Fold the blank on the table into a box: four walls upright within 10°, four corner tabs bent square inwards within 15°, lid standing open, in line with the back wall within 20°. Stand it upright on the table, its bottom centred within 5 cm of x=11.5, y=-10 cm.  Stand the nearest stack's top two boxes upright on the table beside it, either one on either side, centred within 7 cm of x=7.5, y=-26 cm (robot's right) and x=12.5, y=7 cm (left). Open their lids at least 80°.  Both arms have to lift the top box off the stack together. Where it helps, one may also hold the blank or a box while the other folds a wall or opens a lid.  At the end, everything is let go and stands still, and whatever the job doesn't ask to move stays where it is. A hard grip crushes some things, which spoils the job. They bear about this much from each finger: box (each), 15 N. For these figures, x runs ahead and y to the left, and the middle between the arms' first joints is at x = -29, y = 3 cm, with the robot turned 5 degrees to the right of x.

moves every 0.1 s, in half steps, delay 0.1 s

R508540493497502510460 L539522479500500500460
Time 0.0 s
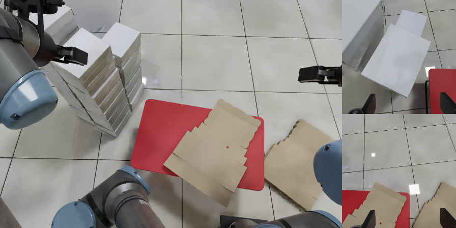C564 R588614328505587549599501488088 L435618345506588547599500487088

R515580483496504519460 L575542456500500500460
R521616477495506526460 L612564435492504497460
R525642471493506531490 L635578422486508491490
R528654468492508535460 L642594418473514485460
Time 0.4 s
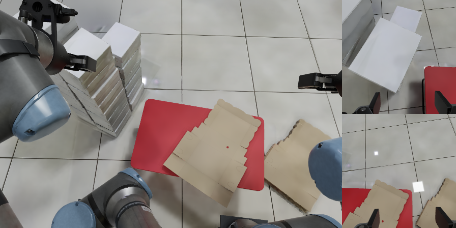C564 R590624326499588547599508486064 L445623340507589546599499486061

R530660467492508535472 L643608415464518479474
R530664467493508537487 L636624418458522475488
R530664467493508537488 L628636421454524475488
R529664465493508537494 L618650427453524473495
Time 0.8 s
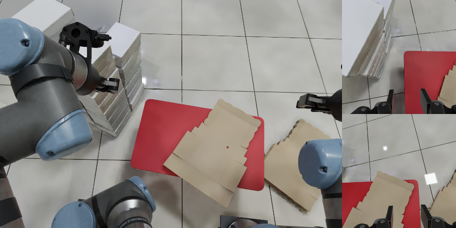C564 R593644322488589544596522482037 L462637330518593531597488480035

R531664464493508537500 L609660432451526472500
R531664464493508537500 L600668436451526472500
R531664464493508537500 L593672441451526472500
R529664465491508538500 L589674442451526472500
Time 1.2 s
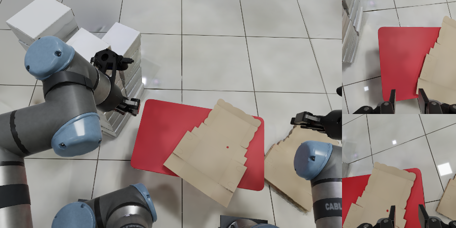C564 R596661319477588542592534479036 L473653324530595512593474474035

R529664465491508538500 L585676444451526472500
R529664465491508538500 L586676445452526471500
R529662465493508537500 L584676444452526471500
R529662463493508537500 L584676444452524471500
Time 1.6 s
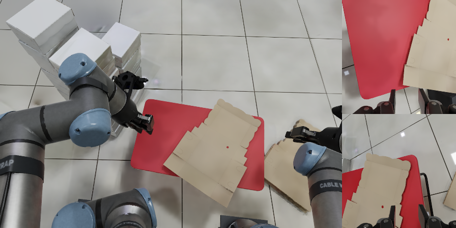C564 R601683314463584539583549474036 L485677317542590487585456472035

R529662463493508537500 L584676444451524472500
R523624472494506528500 L564634456462518478500
R515584479496506519500 L543592468475514484500
R508548488498504511500 L525552482486508491500
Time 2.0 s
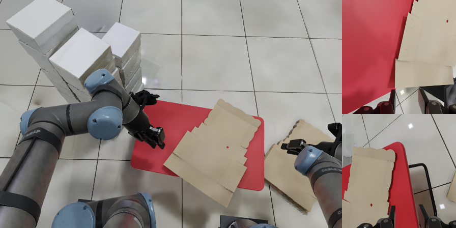C564 R604701310453580538575559470036 L493696311549580467577442474035

R504524494500502506500 L513526491494504496500
R501512497 L507512495
R502504499 L504506499
R500502500
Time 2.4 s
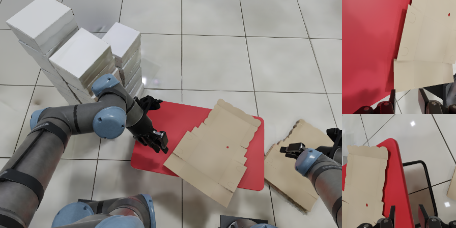C564 R604704310451578538573561469036 L495699310550579464575440474035

hold
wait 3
L505520490
L512542480
L516564470
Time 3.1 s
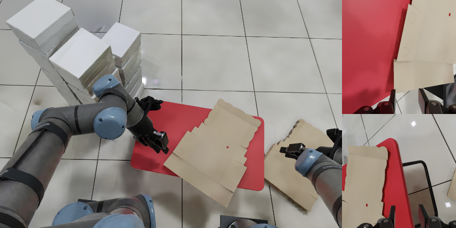C564 R604704310451578539573561469036 L495700309550579464576440474035

L522578464
L526572462
L530560461
L526544467
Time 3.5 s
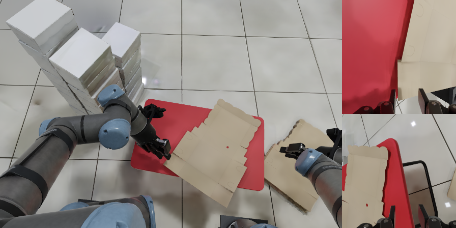C564 R604704310451578539573561469036 L498708306550579464576440474035

L523532470
L520502479
L519476488
L525458497497502499475
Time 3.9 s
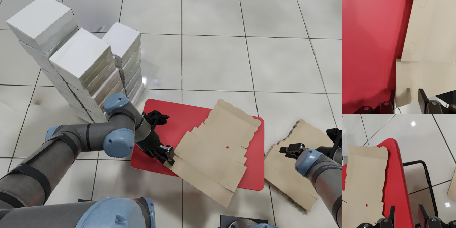C564 R604704310451578539573561469036 L501712302550579464576440474035

L533446502497502499475
L527456504499500498465
L521468505500500500465
L512482504500500500476
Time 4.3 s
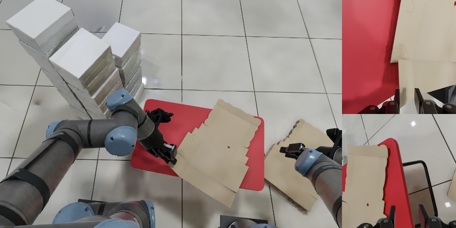C564 R604704310451578539573561469036 L504707302550578463575440474017

L507490502500500500490
L503494501
hold
hold
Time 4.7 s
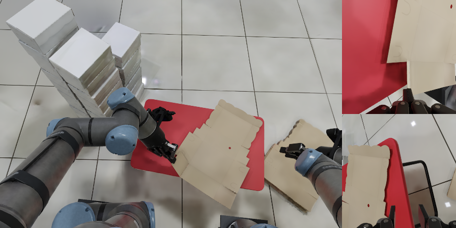C564 R604704310451578539573561469036 L505705302550578463575440474002

hold
hold
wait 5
L519494505505496509498
L538488511508494516498
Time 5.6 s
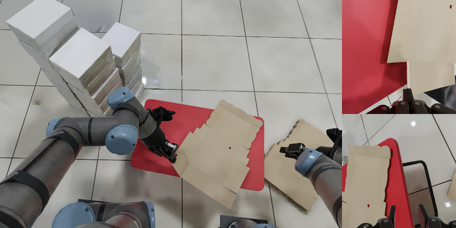C564 R604704310451578539573561469036 L505705302550578463575440474002

L567484519513490529498
L592482527519486538498
L616480535521482548498
L637482539521480554498
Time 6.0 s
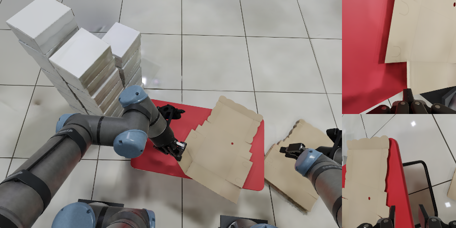C564 R604704310451578539573561469036 L511703304543585469582449474002

L653482546520478559498
L663484551520478563498
L664486553517478562498
L661490551515480561498
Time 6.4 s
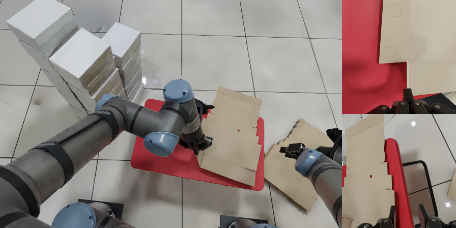C564 R604704310451578539573561469036 L528701310523595478594472478002

L645492547510482554498
L628496543508486548498
L592498529505490535498
L560500517504494522498
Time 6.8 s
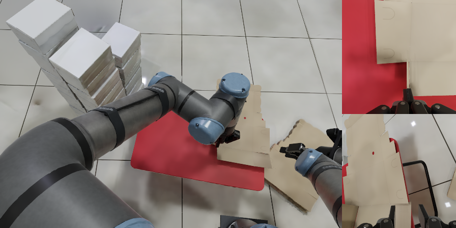C564 R604704310451578539573561469036 L545700316502599484599496485002

L533500509502496512498
L517500504502498506498
L507500502
hold
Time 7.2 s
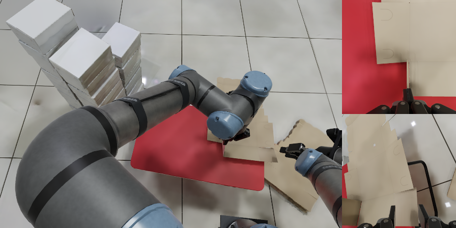C564 R604704310451578539573561469036 L551700318495599485599503487002

hold
hold
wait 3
R488534490496502500500
R475568480494506500500
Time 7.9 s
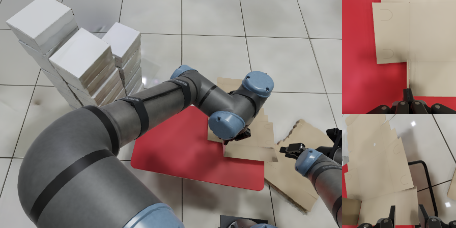C564 R604704310451578539573561469036 L551700318495599485599503487002

R462574478494504500500
R454570481496504500500
R458550486
R462536491
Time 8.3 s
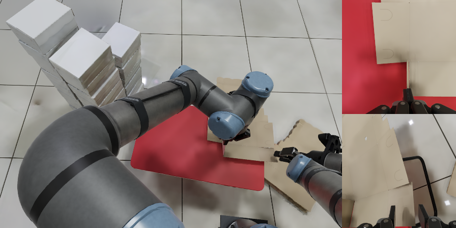C564 R600712307452579538573560467036 L551700318495599485599503487002

R471504498
R477480502
R475460514498500501475 L500500500500500500519
R471448524498500501475 L500500500500500500519
